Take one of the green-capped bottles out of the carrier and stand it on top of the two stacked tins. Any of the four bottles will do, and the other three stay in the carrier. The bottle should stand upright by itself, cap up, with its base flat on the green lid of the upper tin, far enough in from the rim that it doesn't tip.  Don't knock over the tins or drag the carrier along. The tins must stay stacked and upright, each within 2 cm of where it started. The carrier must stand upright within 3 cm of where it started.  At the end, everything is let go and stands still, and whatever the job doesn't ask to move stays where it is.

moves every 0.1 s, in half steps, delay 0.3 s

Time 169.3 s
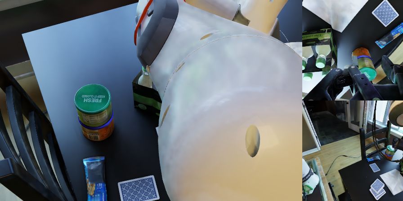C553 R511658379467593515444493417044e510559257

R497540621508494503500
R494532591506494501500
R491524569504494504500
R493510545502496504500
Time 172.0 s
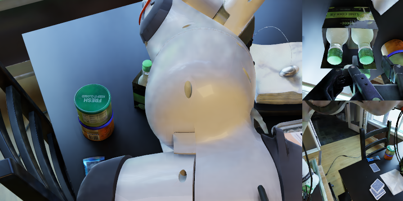C553 R508677406462591519451498413044e510582281

R497518510
R497518512
R497518512
R497518512
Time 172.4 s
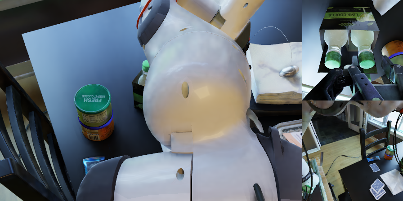C553 R506680407462591519451498413044e509583282

R499514512
R501508512
R501504510
R503502510
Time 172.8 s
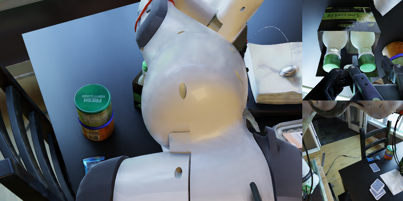C553 R506682407462591519451498413044e509584283

R503502510
R503502508
R501502506
hold
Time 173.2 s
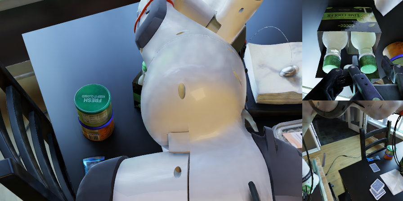C553 R506682407463591519450498413044e509585283

hold
hold
hold
hold
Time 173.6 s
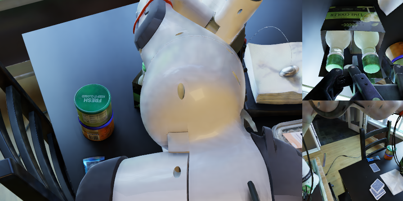C553 R506682409463591521450500413044e509585283

R500500498498500500460
R500500498498500500460
R502500498498500500460
R502500498498500500469
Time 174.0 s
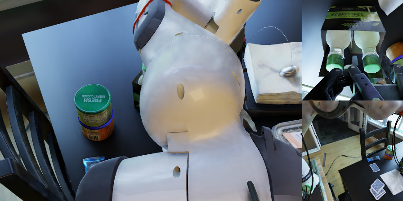C553 R506682409463591521450500413041e509585283

R502500498498500500475
R502500498498500500475
R502500498498500500475
hold
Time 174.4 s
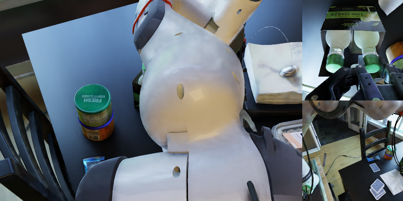C553 R506682409463591521450500413026e509585283

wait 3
R500486498
R500474498
R500442498
R500410500
R500372498
R500346496
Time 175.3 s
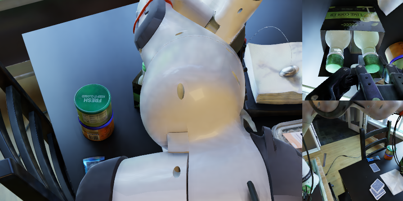C553 R506682408463591520450499413026e509584283

R499334494
R499334492
R502346486
R508358479
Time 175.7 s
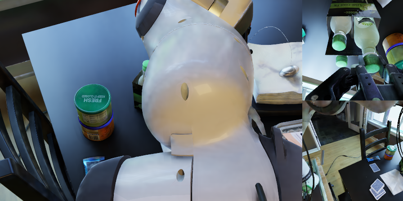C553 R506664409463591520451499413026e510581280

R499382468
R490402459
R457432454
R428458449
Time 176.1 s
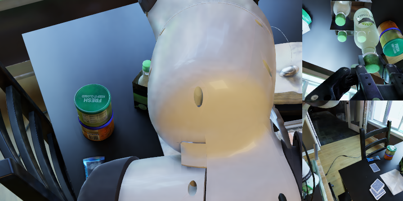C553 R507644407462591520451499413026e511575276

R394484449
R375500455
R367512464504504498490
R366516470506504497490
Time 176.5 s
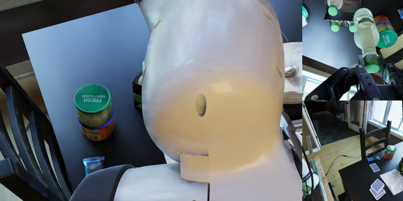C553 R498636403462591518451497413026e508570271

R377518475506504499490
R389516480506504499490
R412516483506504499490
R428514486506504499490
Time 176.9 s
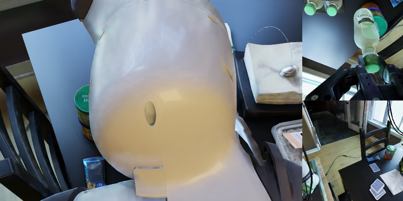C553 R477641399463591518451497413026e502568268

R451510489506504499490
R465508492506504497490
R481500496506502497490
R492494499506502497490
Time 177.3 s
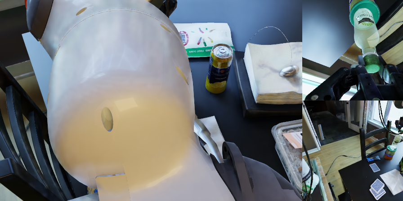C553 R464645397462591518451497413026e498568266

R496490502506502499490
R498488502506504499490
R498488502506504499490
R498488502506502499490
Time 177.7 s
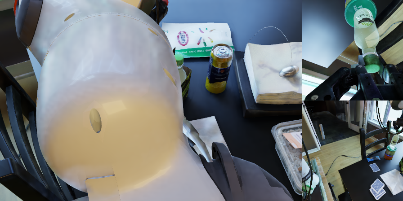C553 R462647396462591518451497413026e497568266

R498490498
R498490496
R499490494
R503492494
R504496496
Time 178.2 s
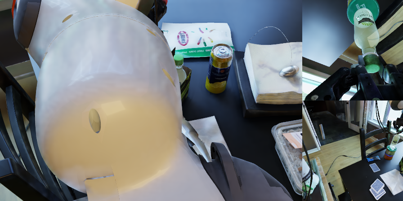C553 R461646397463591520450499413026e497567266

hold
hold
R498504502
R498504502
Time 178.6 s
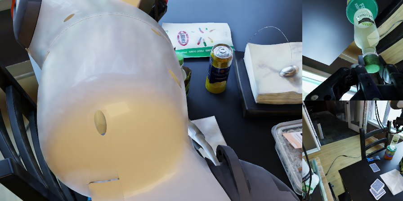C553 R462645396463591521450499413026e498566265

R498502504
R500502504
R500502504
R500502504
R500502504
R500502504
R500502504
R500502504
R500502504
R500502504
R498508504
R497514506
R495512507
R494514505
R494514505
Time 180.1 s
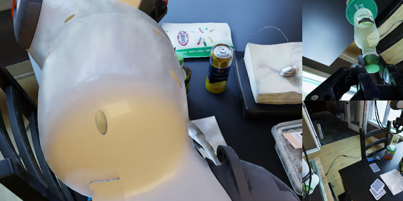C553 R462646396463591520450499413026e498566265

R494514503
R494514503
R494514501
R494510501
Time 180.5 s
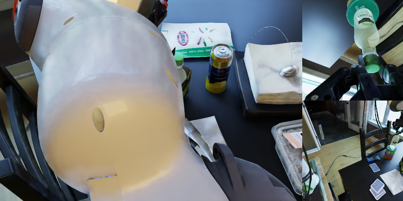C553 R462649397464591520450499414026e497567266

R494504499
R494500499
R494498499
R494498499
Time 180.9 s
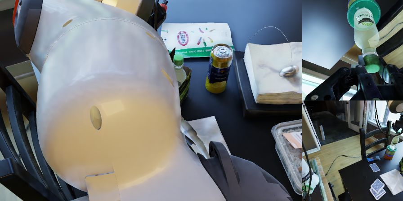C553 R462651397464591520450499414026e497568266

R494498499
R494498499
R496498498
R498500498
hold
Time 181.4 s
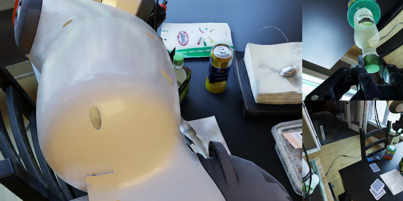C553 R461651397464591520450500413026e497568266

hold
hold
hold
hold
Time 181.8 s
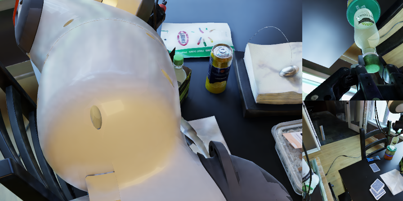C553 R461651397463591520450499413026e497568266

R500498498500500500540
R500498498500500500540
R500498498500500500540
R500500496500500498540
R503490494500500498540
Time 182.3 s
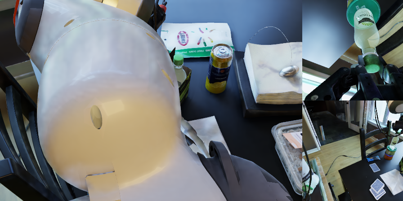C553 R461651397463590521450499413034e497568266

R505480493500500498536
R513454489500500498527
R520434484498500498518
R528412479496500498510
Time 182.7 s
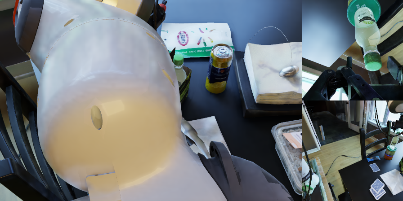C553 R461649397463590521450500413069e498567266

R535398474496502496500
R536400476493502495500
R534410476493502495500
R524446483493502495500
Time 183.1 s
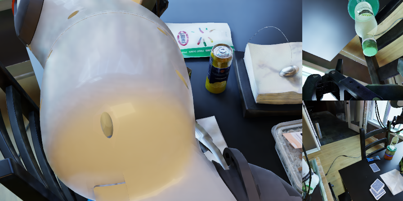C553 R463638396461589523451501413088e499564263

R519478490493504495500
R513500495493504493500
R512510495491504493500
R512512495491504493500
